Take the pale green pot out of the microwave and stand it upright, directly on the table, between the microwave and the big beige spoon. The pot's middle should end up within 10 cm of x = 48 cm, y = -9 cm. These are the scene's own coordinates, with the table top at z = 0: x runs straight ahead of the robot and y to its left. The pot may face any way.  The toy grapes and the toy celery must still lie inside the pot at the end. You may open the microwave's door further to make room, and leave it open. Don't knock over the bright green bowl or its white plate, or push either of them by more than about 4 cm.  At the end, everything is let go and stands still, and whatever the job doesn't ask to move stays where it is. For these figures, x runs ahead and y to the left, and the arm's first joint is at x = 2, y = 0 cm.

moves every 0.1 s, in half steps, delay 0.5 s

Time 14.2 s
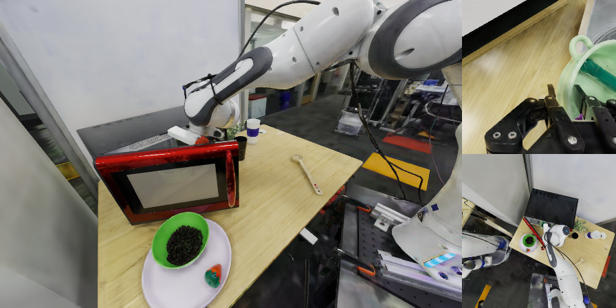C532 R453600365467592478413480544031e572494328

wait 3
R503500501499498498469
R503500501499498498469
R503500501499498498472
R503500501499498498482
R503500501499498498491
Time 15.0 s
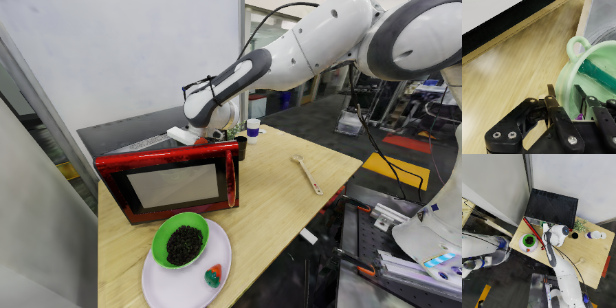C532 R452600365467592479413479545031e572495328

R503498501500498500495
R502496499500498500495
R502496499500498500495
hold
hold
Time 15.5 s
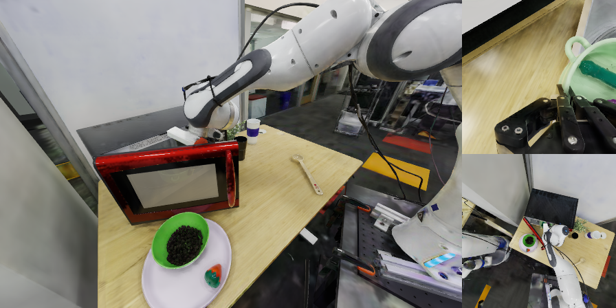C532 R453600365467592478413479545006e572495328

hold
hold
R504490500
R509482500502496499495
R517478498502492499495
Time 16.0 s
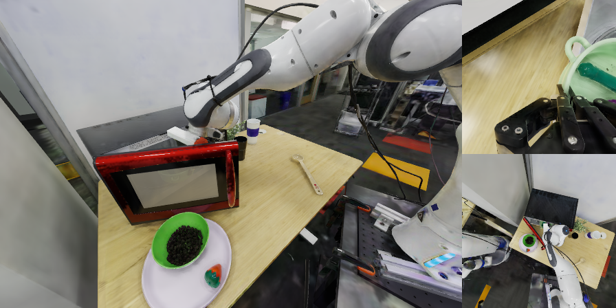C532 R452600365467592478413480545006e572495329

R523478497503488501495
R528478497503488501495
R531482495502488499495
R535486493502488499495
R538488491502488499495
R538488491502488499495
R536490490502492499495
R531492490
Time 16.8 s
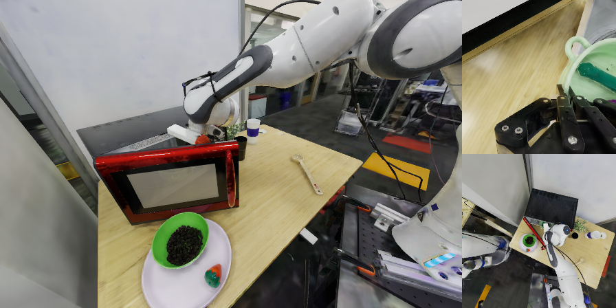C532 R453597366468592477411478540006e573494329

R527492491
R522494491
R520494492
R519496492
R514498497
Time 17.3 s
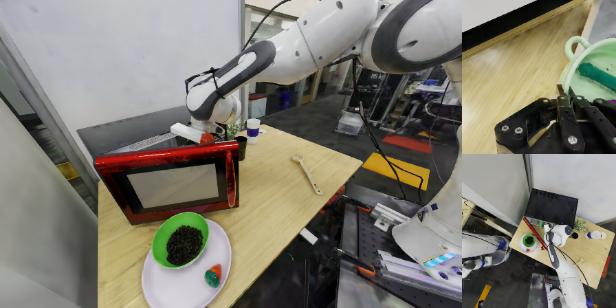C532 R456596366468592476409478535006e574492329

R508500498
hold
R497504504
R495504503
R495504503
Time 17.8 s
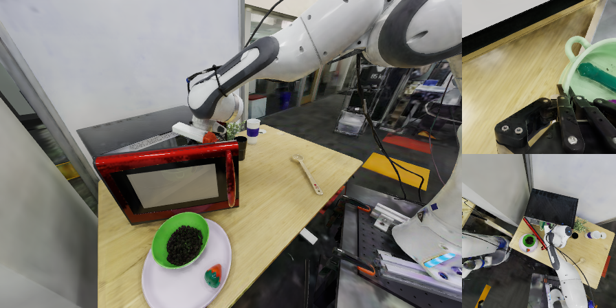C532 R458595364469592475408479534006e576490329

R495502503
R495502503
R496502500
R496502500
R496502500
